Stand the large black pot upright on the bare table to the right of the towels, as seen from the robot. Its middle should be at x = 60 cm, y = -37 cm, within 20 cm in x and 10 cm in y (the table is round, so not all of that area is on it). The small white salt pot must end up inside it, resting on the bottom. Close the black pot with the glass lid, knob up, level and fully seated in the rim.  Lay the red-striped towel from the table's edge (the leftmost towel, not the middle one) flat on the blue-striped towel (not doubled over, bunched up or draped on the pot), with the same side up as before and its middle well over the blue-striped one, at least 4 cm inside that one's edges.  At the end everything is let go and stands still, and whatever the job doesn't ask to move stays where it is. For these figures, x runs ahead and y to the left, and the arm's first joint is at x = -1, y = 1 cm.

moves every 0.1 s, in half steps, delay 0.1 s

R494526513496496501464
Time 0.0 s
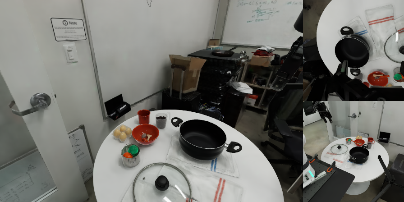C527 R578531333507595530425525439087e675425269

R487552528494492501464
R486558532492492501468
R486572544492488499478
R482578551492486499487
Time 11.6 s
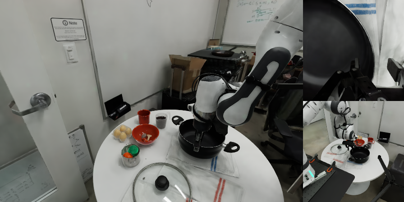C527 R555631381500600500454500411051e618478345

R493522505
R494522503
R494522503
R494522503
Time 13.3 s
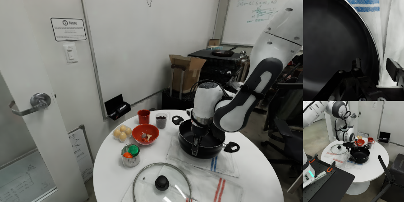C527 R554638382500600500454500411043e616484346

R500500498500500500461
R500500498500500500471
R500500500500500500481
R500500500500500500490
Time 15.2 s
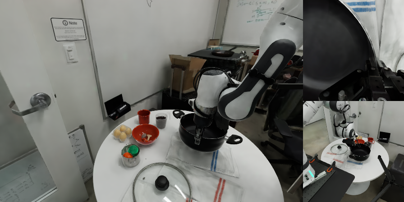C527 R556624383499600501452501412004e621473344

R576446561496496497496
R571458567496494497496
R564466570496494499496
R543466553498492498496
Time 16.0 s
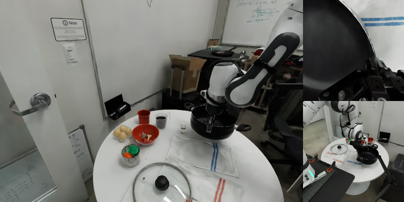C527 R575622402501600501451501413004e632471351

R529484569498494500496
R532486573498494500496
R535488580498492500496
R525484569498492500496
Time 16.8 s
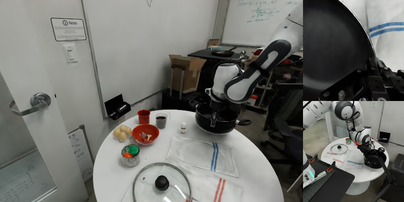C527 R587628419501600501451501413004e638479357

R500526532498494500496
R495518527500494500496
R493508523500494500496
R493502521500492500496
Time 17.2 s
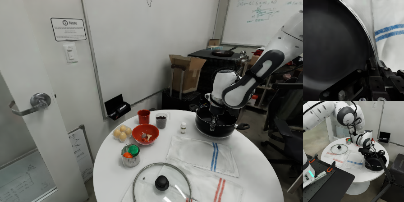C527 R588636421501600499451500413004e639487360

R494502517500492500496
R496506513500492500496
R495510511500492500496
R497512508500494500496
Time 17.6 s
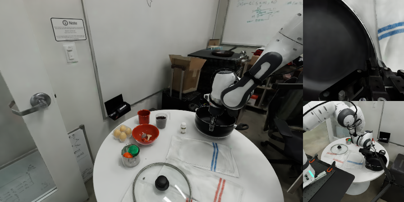C527 R587637422500600500451500413003e638489360

R497512508500494500496
R497506510500494500496
R499506508500494500496
R499506508500494498496
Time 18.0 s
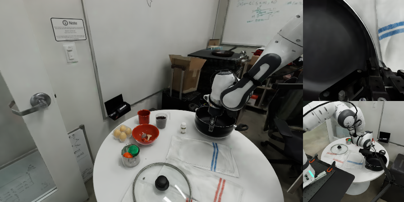C527 R587638422500600500451500413003e638490360

R499506508500494498496
R499506508500494498496
R499506506500494498496
R501506504500494498496
R502506502
R500500500500500500496
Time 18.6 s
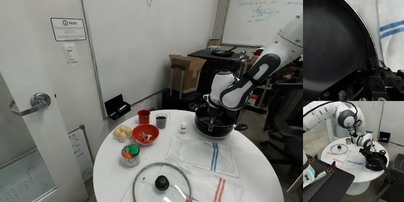C527 R587638423500600500452500412003e638490360

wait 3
R500484500500500500540
R500468500500500500540
R500430500501498504540
R499394496503494508540
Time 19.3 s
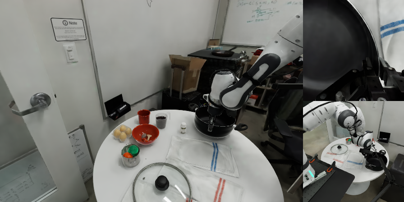C527 R587637424500600501452501412019e638489360

R478372503504488514540
R460362501505484520539
R442394504505482522530
R430430507505482522520
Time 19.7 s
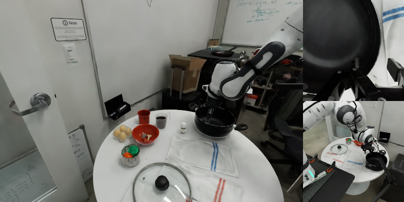C527 R581623429494600505456502410055e641483360

R430464507503484520512
R425494514503484520500
R421514524505486522500
R421526530505488522500
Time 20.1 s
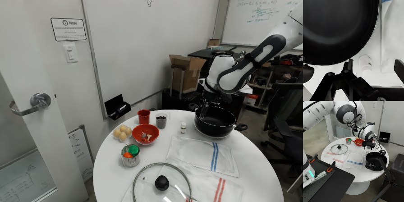C527 R571617431486599507463501407072e642482360

R439526524502492518500
R451528523502494516500
R456526522502496512500
R460522519502496512500
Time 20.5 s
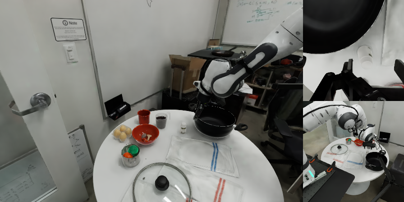C527 R564622434480598508467501405072e640490361

R462518517501496510500
R465514513501496508500
R467510510501498508500
R471508510501498508500
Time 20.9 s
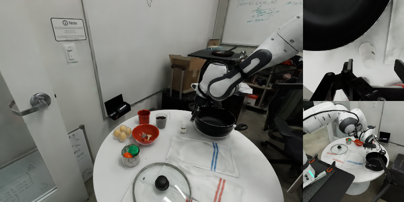C527 R561626436477597508469501405072e639497362

R473506508501498508500
R475506509501498506500
R477504507499498506500
R478498505499498506500
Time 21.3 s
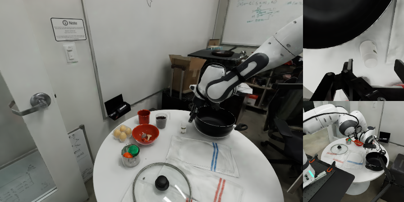C527 R558629437476597509469501405072e638500362

R484494502
R488492502
R490490499
R490490497
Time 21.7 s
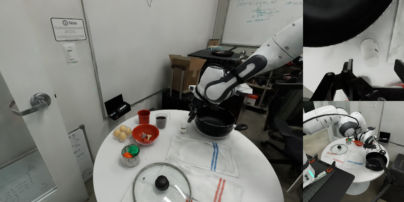C527 R557630438475596509470501405072e638502362

R492490497
R497494496
R502496498
R506500499
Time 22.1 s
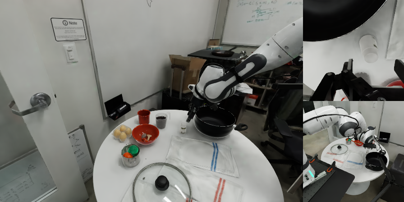C527 R555628438474596509470501405072e638502362

R506500497
R504500497
R501500496
R499500496
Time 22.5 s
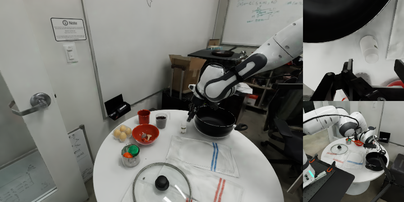C527 R556628438474596508470500405072e638503362

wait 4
R490528497499500494493
R479554497496500488493
R470570502498500484500
R471560512500502488500
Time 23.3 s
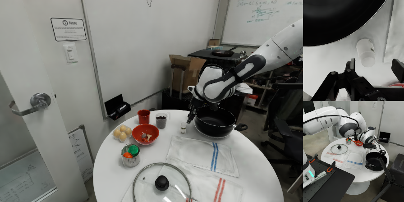C527 R555632436476597505471498404065e637505361

R474558519505504491500
R481552525505504495500
R489546528506504497500
R491542527506504497500
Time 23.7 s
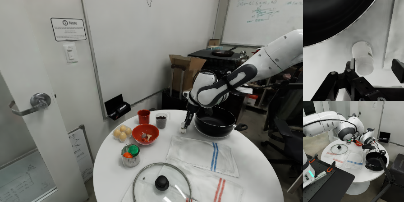C527 R552640435480598504472498404065e632515358

R493536525506504497500
R491530523
R491524521
R490522519
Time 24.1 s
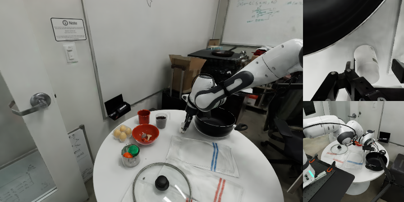C527 R551645436480598504470498405065e630522356

R492522517
R494520517
R494514515
R496508515
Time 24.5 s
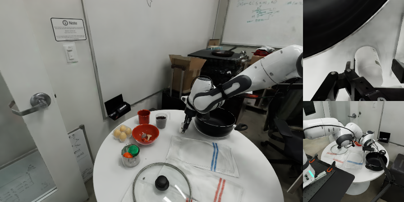C527 R551648437480598504470498405065e629527354

R496504513
R496500513
R497500510
R497500508
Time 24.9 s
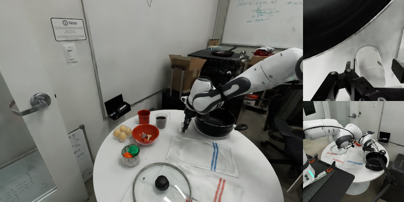C527 R550648438480598505470499405065e628530353

R501502506
R503502504
R502502502
hold
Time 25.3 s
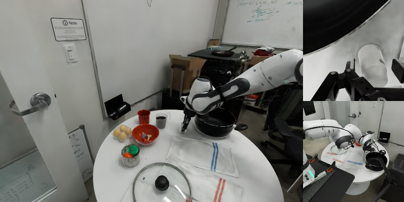C527 R550648438481598506470500405065e628531352

hold
hold
hold
R502500498500500500460
R502500498500500500460
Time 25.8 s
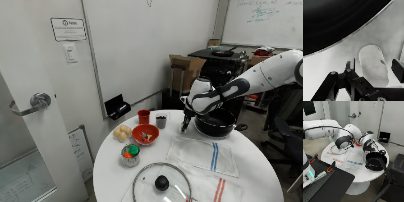C527 R550648439481598507470500405063e628531352

R502500498500500500460
R500498498498500500460
R500498498498500500460
R500498498498500500461
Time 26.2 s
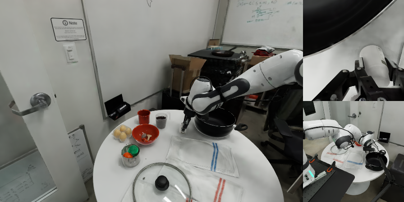C527 R550648439481598507470501405039e628531352

R500498498500500500461
R500498498500500500461
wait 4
R500468498
R500436498
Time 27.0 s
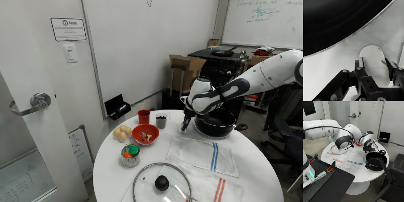C527 R550648439481598506470500405039e628530352

R502392502
R508360503500506500490
R531344502500514498490
R550342499500520498490
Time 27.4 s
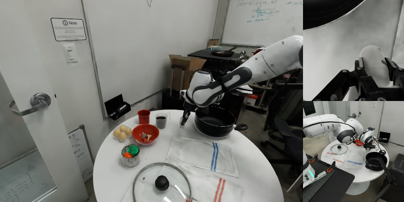C527 R548635440479598507469500405039e629517356

R576374496499522496490
R592408496499522496490
R598434495500520498490
R599460499500520500490
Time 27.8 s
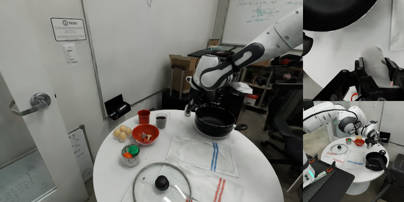C527 R557617443482598508460500408039e635496360

R595474502502520502490
R592480506502520502490
R559482502503516504490
R555482507503516504490
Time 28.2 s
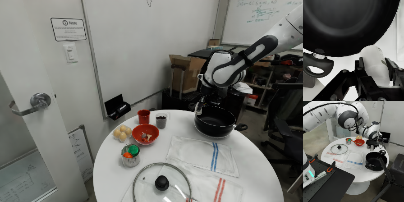C527 R573615444484598508452499412039e643487361

R556482511504516503490
R567484516504518503490
R548484514504514503490
R550494516504514503490
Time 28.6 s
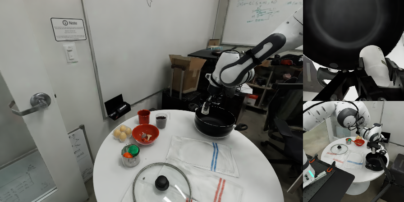C527 R585615446484598509446499416039e648483362

R553502517504516503490
R559510519504518503490
R549534518504518503490
R537554517504518503490
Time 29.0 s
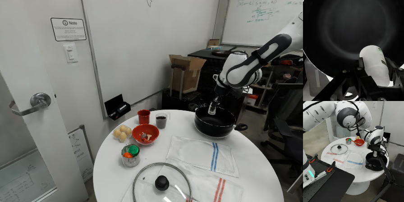C527 R596617447486598510440499420039e652483363

R520570518505518505490
R498588516507514505490
R482596518507510505490
R473594524507506505490
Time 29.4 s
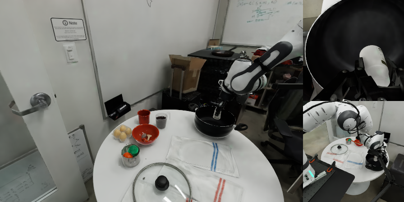C527 R604626446487599510435499424039e654487364

R468578530509504505490
R466566535509502505490
R468556536509502505490
R470548536508502503490
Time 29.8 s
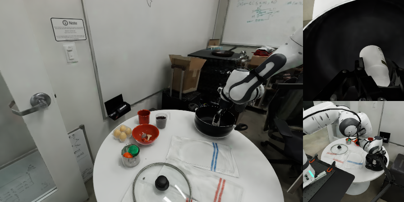C527 R604637445486599510434498425039e653495365

R472542534510500503490
R472536532508500503490
R472532530508500503490
R473530528508500503490
